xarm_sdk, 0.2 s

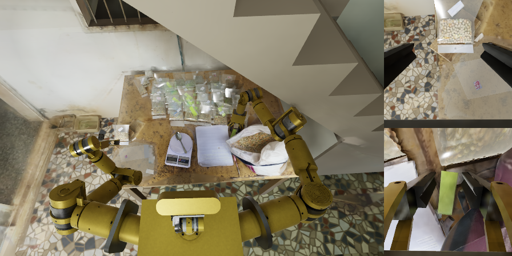R 586 -321 14, 1 -4 -100, -30 -95 3, 39. L 467 480 136, 53 -2 -85, -4 -100 0, 89. Camera -98 -10 1268, 49 -1 -87, -3 -100 -1
right.set_servo_cartesian([585.6, -320.9, 13.5, 178.0, -1.4, -17.6])
right.set_gripper_position(362)
left.set_servo_cartesian([467.2, 479.9, 136.0, -179.8, -31.8, -2.5])
left.set_gripper_position(836)

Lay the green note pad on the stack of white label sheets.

right.set_servo_cartesian([585.6, -320.9, 13.5, 178.0, -1.4, -17.8])
right.set_gripper_position(376)
left.set_servo_cartesian([467.2, 480.0, 135.9, -179.8, -31.8, -2.5])
left.set_gripper_position(850)
